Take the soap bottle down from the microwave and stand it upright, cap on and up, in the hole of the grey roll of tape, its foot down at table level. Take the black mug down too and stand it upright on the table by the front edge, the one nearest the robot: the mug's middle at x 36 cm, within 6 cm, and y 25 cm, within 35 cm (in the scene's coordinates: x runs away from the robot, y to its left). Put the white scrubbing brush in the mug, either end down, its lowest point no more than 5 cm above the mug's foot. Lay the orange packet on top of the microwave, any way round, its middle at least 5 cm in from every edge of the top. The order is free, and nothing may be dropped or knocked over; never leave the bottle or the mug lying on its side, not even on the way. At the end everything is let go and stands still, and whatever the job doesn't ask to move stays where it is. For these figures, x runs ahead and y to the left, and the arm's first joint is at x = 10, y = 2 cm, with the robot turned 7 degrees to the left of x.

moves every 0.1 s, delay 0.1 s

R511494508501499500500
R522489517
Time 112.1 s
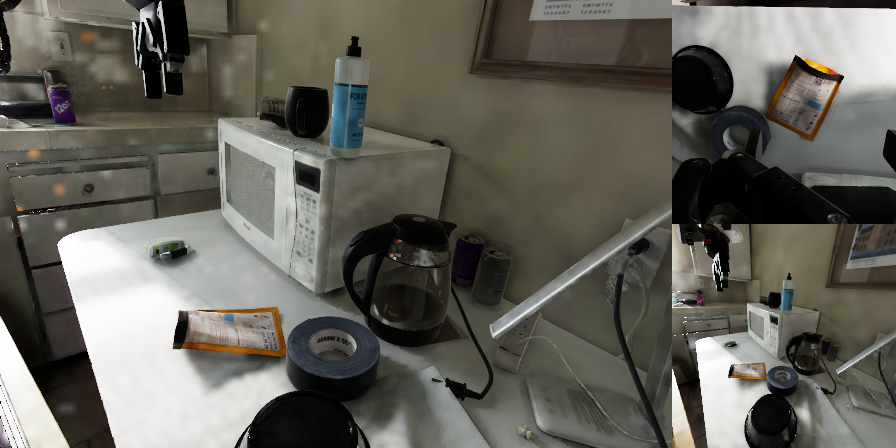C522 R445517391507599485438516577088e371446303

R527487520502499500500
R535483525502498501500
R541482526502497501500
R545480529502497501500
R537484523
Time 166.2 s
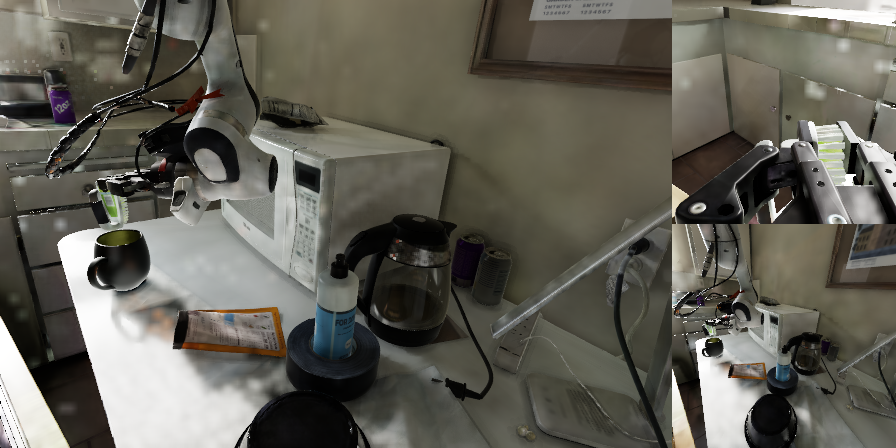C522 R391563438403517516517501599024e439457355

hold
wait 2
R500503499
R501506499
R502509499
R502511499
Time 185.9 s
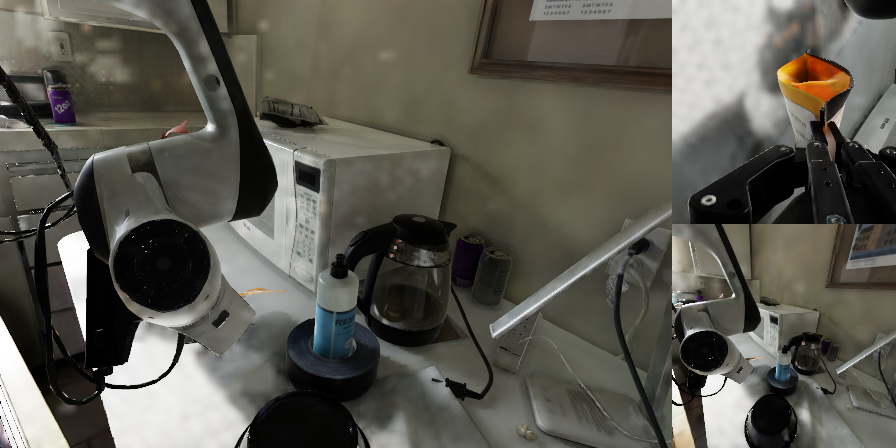C522 R451589384476562574481422559006e417442331

R511414491501495504495
R512417490501495505500
R515419491502494506500
R517420492502493506496
R519421492502493506496
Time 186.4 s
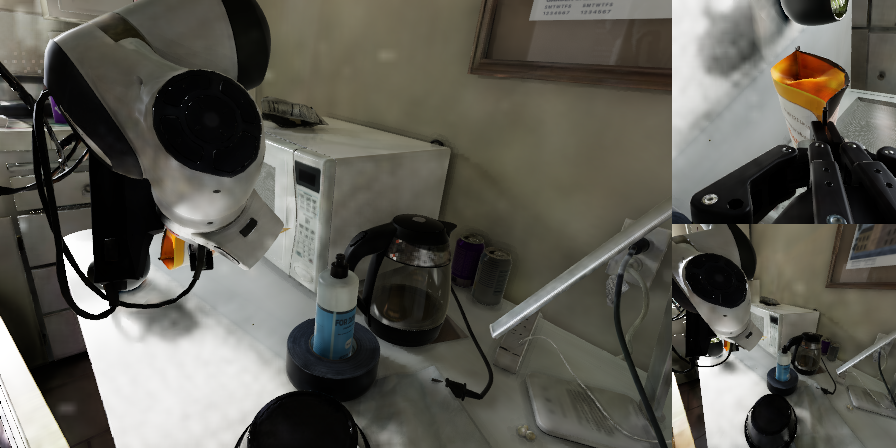C522 R456559382468559574478419555005e389439329

R521422493501492507496
R522422494501492507496
R525424498501491508496
R528425502501491508496
R534430510501490508496
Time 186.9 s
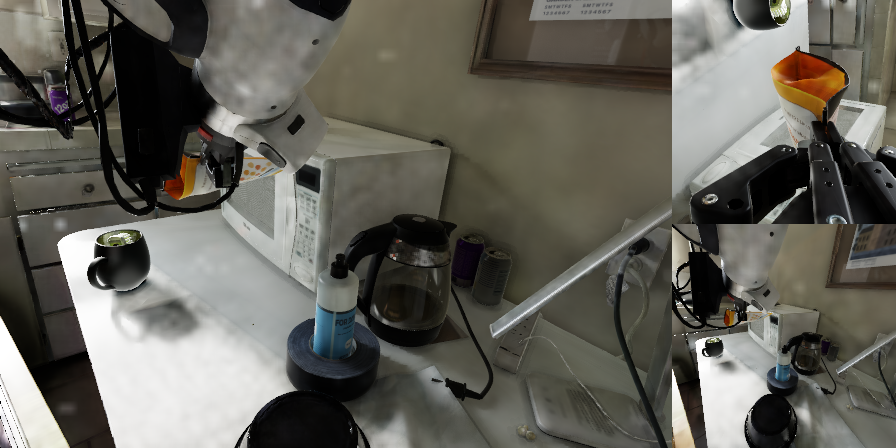C522 R462530382459554574476416548005e384440328

R539436518501489509496
R544447529502488510496
R549455538502488511496
R549470543502490511496
R547481544502491510496
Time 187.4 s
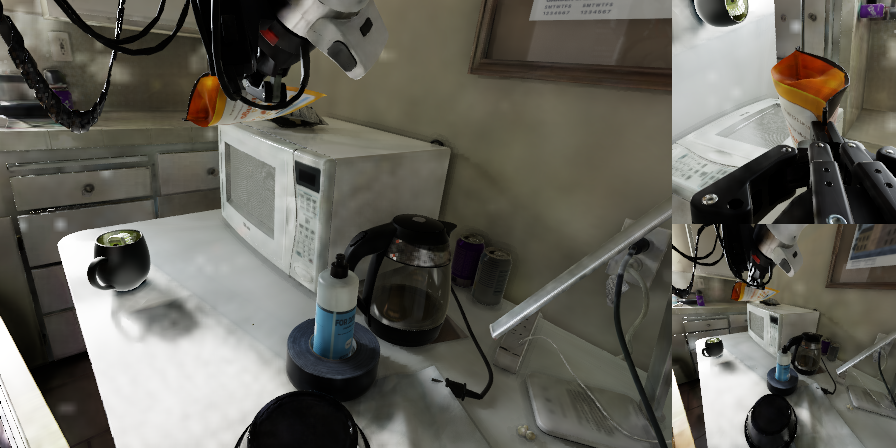C522 R472507391448549570475413542005e395439328

R544488543502492509496
R534493531501494508496
R533496531501495507496
R533498534500495507496
R535499539500495507496
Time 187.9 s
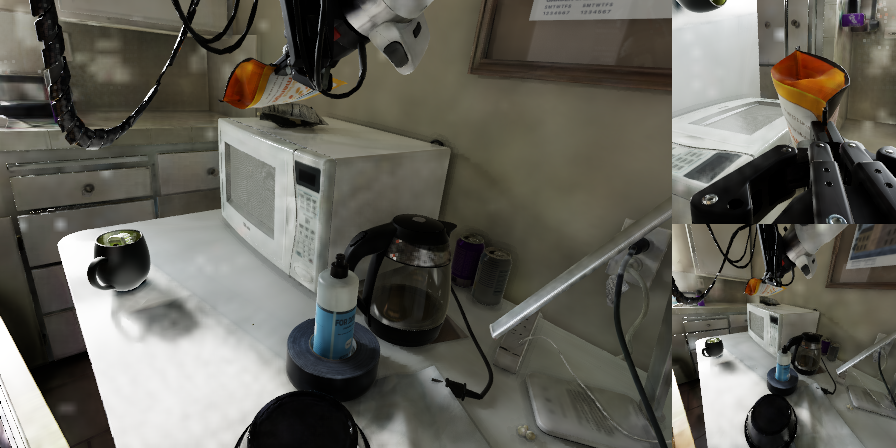C522 R483503405441544567475411537005e413440330

R529500533500496506496
R530503535500496506496
R532505537500497506496
R535506541500497506496
R531507534500497506496
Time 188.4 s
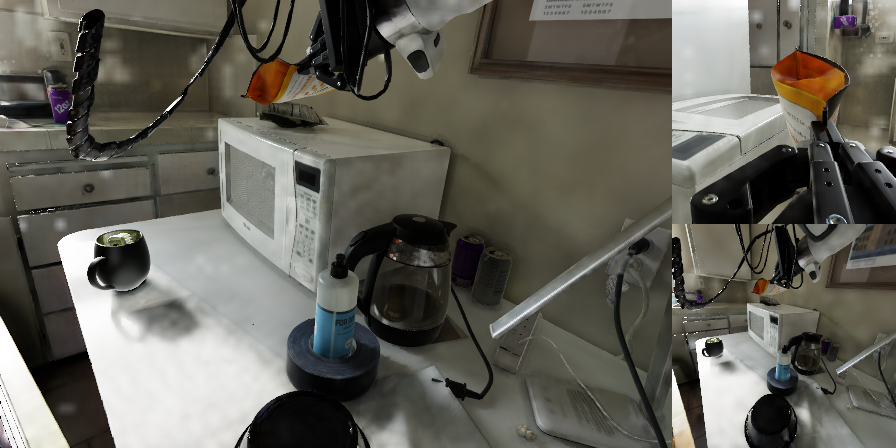C522 R490502417436541565476409534005e426444333

R532509536500497506496
R534509539500497505496
R536509544500497505496
R531509536499498505496
R532513537499497505496
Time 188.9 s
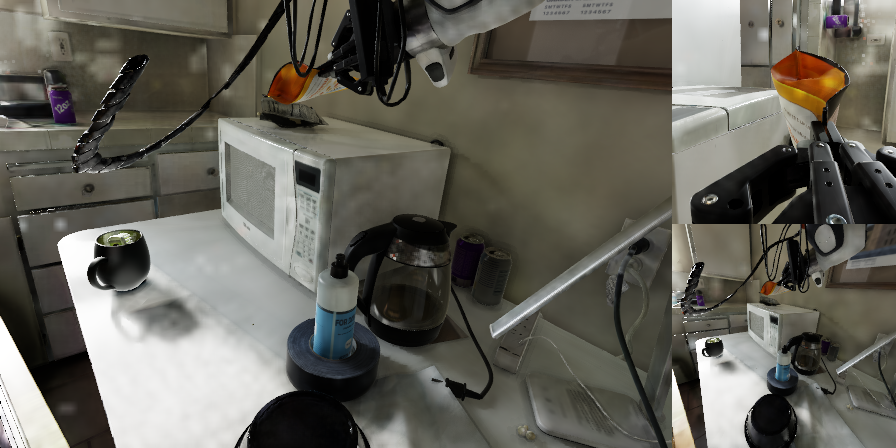C522 R497503429432538563477408531005e438451338

R533517539499497505496
R535520543499497505496
R529519534499497505496
R526530529499498505496
R522537523499498504496
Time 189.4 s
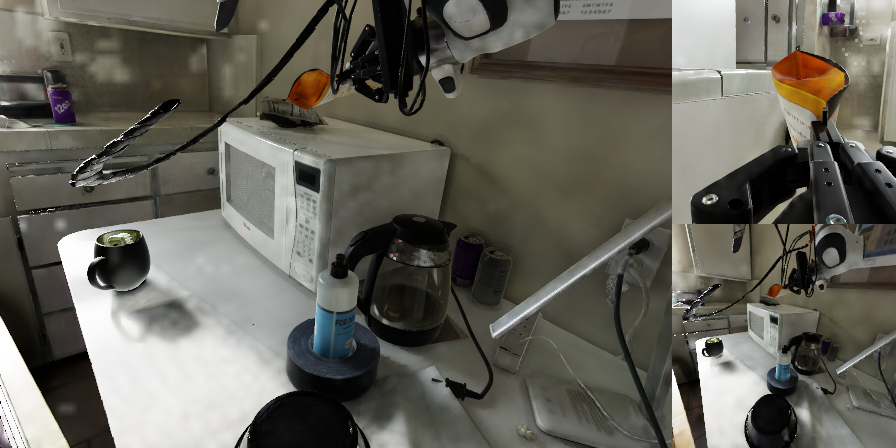C522 R505507441430536561478407529005e450461344

R520540520498498504496
R518539518498498503496
R514537514498499502496
R511534510497499501496
R509531507
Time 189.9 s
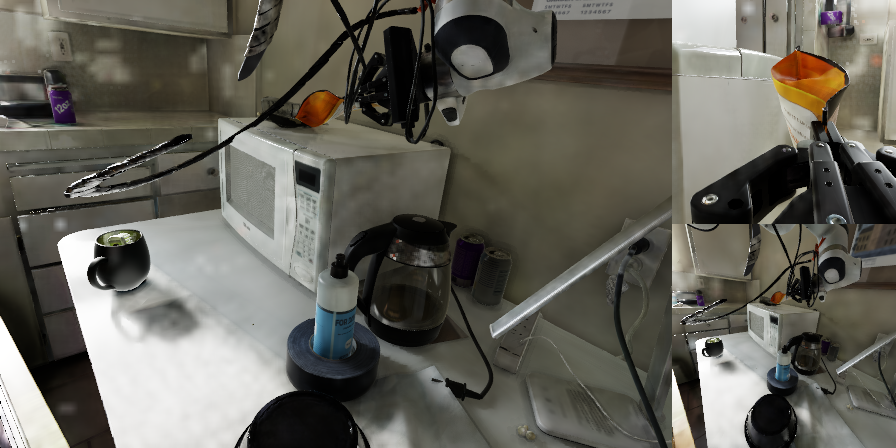C522 R509516446427533561481406528005e457470347

R509528506
R508527505
R508528505
R507529505498499498496
R507529505
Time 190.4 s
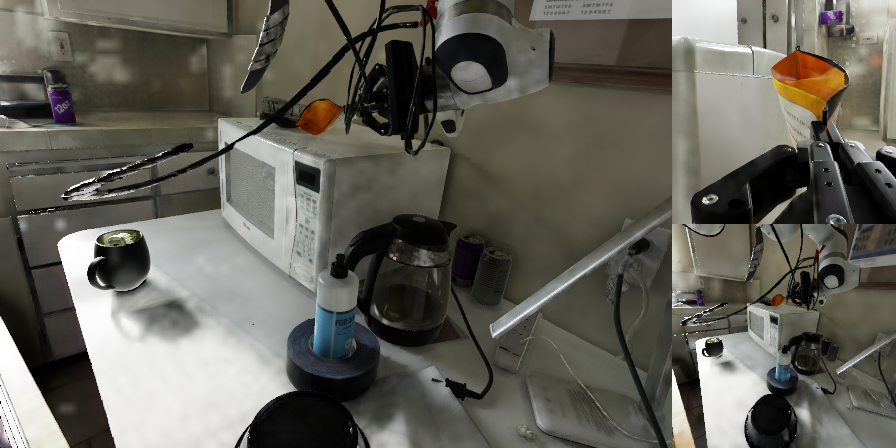C522 R509520446427532560482406528005e459472348

R507528504498499498496
R507525504497500498496
R506522504497500498496
R506520504497499498496
R505520503497499498496
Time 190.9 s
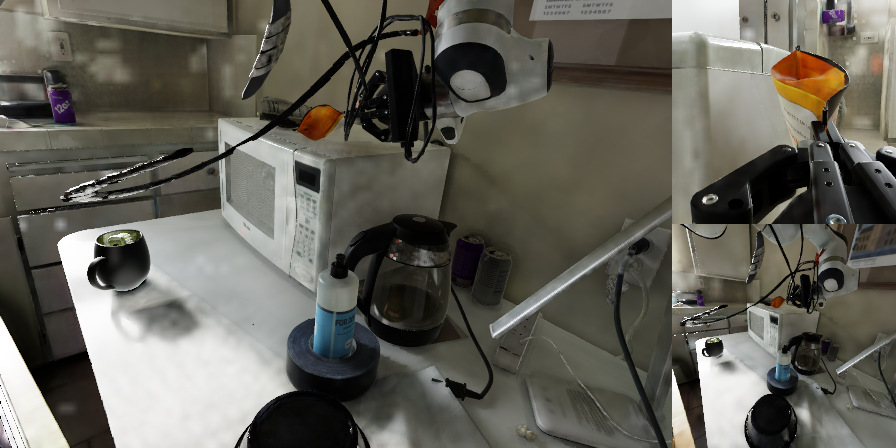C522 R510522447427531561482406528005e460473348

R505520503497499498496
R505517504
R504512503
R504506501
R503502499
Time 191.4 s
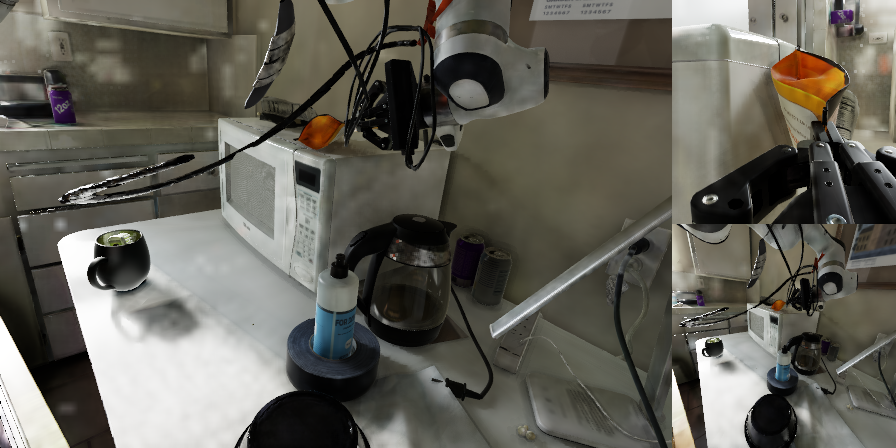C522 R510527448427534559481406530005e461475349

R502499498
R500498498
R498498498
R497499499
R497499499
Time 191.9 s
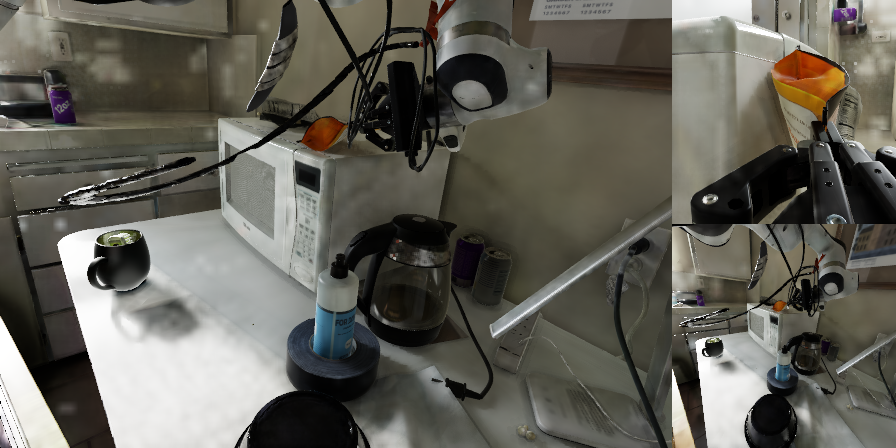C522 R512527448427535559480407530004e461476350

R497499498
R497499498
R498499498
R498499498
R497499498
R498499498
R498499499
R499499499
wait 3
R499499499500501500535
R499499499500501500535
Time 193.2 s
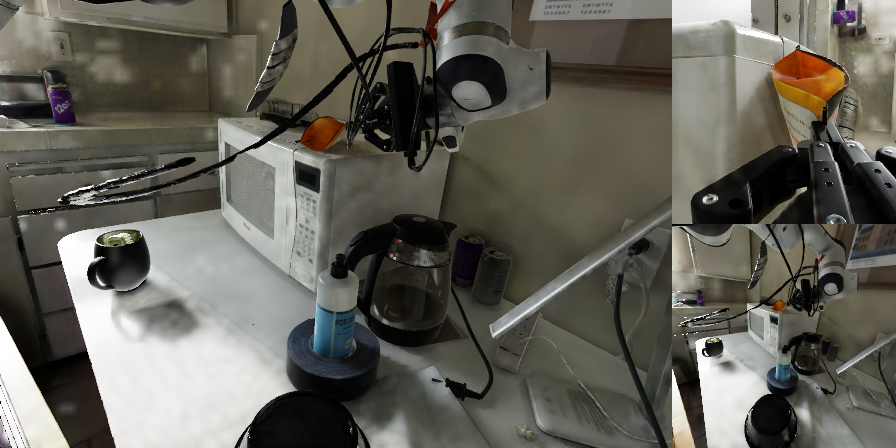C522 R511528448427534559480407530005e461476350

R500499500500501500533
R501499500501501500523
R501500501501501500514
R502501501501501500505
R502501502
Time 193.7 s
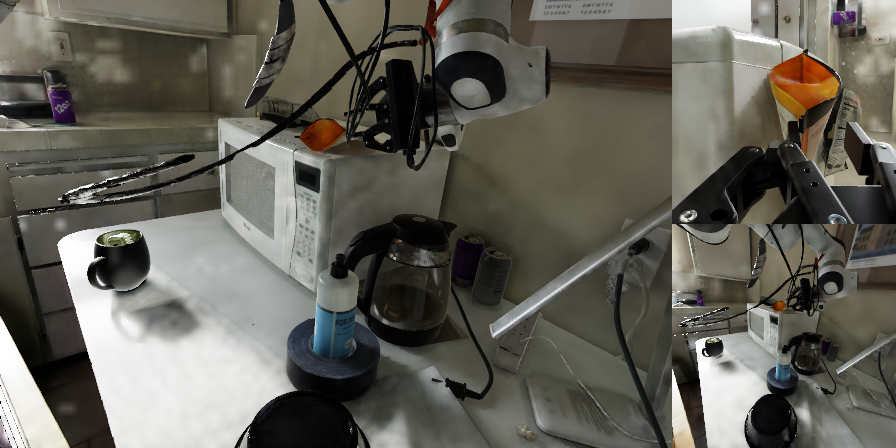C522 R511527447427535559480407530039e461475350

R502500502
R502500503
R502500503
R501500503
R501499502
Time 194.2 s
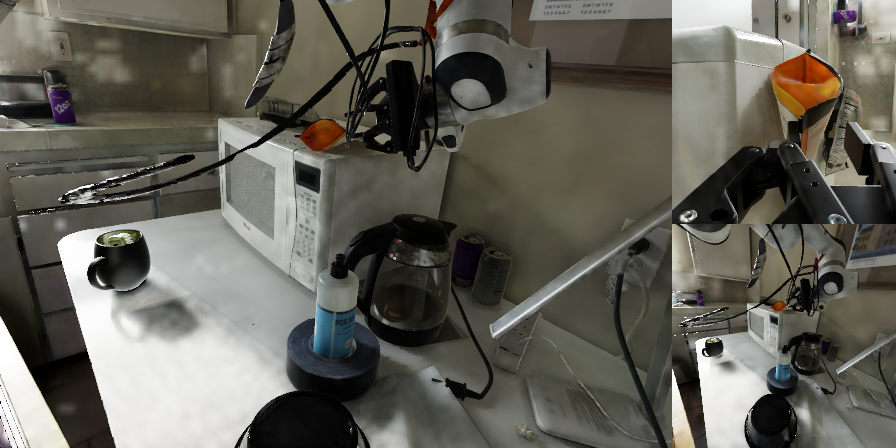C522 R511527447427535559480407530039e461475349

R500499502
R510492493
R521486484
R521486484
R525473479
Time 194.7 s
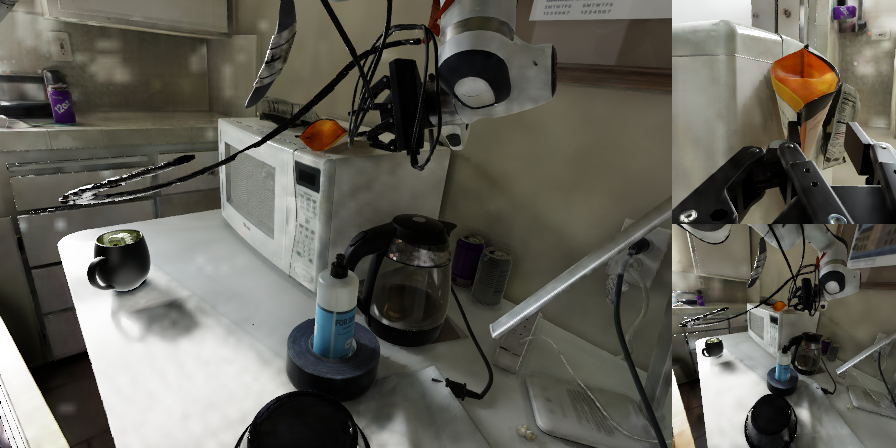C522 R514526446429535561480407529039e461475349

R527463478499498502500
R526451480498497503500
R524444482498498503500
R517461489498498503500
R510481494498498503500e517534505
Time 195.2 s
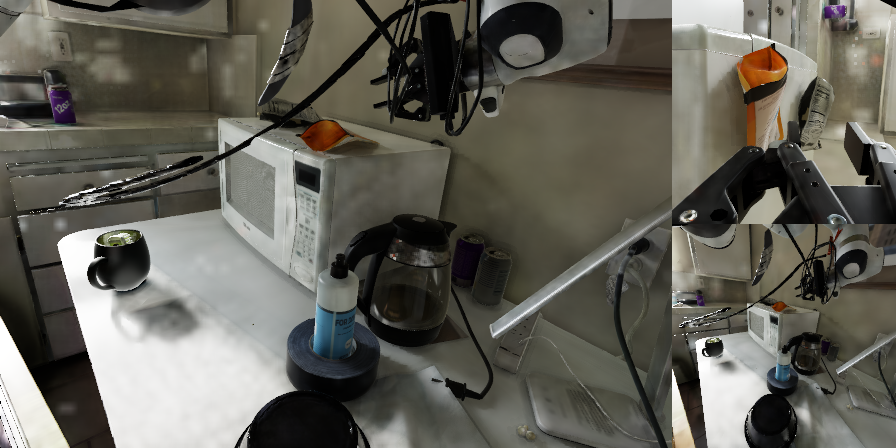C522 R522509438429535562478407528039e464479346

R505497497498497504500
R502504499498497504500
R501505500497498504500
R500503500497498504500
R501500500498499502500
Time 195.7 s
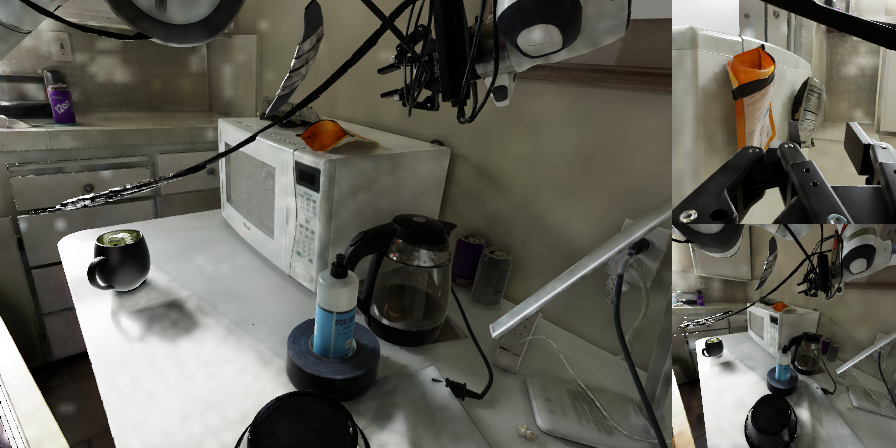C522 R523507437428534560480406529039e467483346

R502497500
R504493499
R503491499
R502492499
R501496499
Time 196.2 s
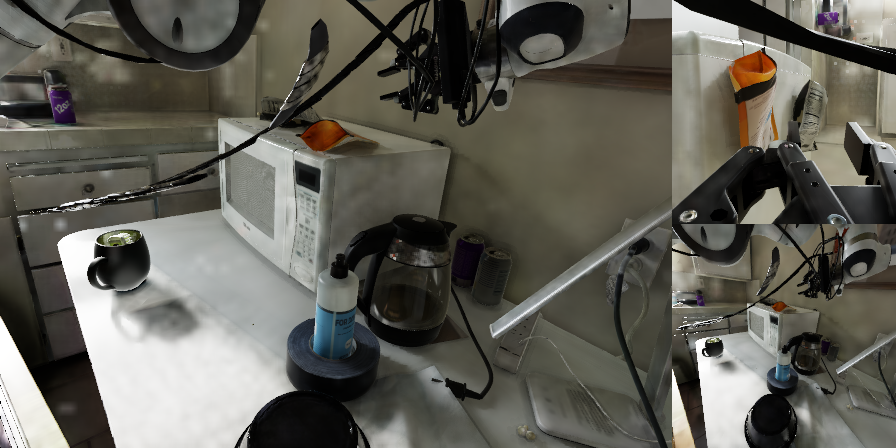C522 R524507437427534559481406530039e468487347

hold
R499502500
R499502500
R499502500
R499502500
R499502500
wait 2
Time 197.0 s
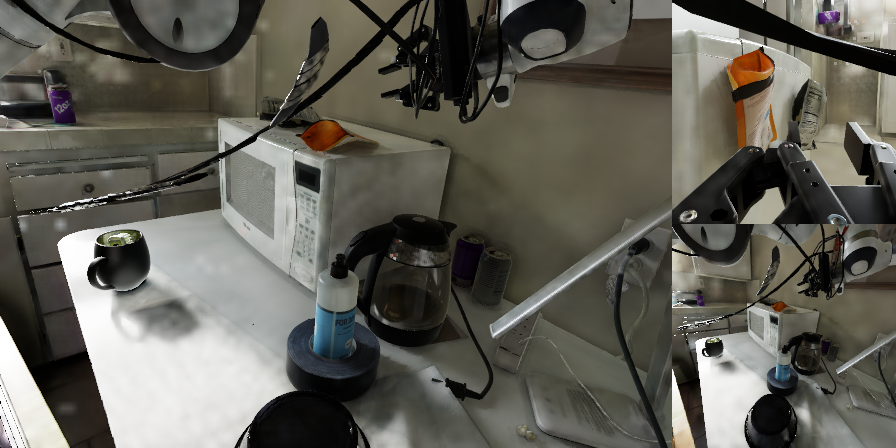C522 R524506437427534559481407530039e468487347

hold
hold
hold
hold
hold
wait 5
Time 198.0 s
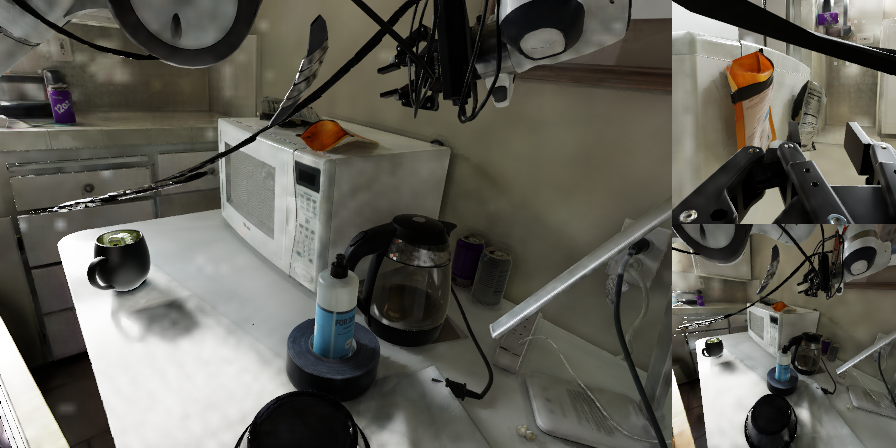C522 R523506437427534559481406530039e468486347

hold
hold
hold
hold
hold
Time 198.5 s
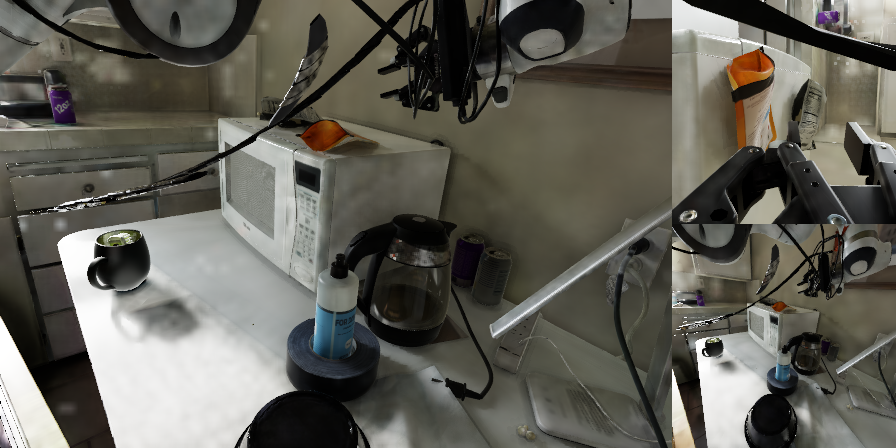C522 R524506437427534560481406530039e468486347

done
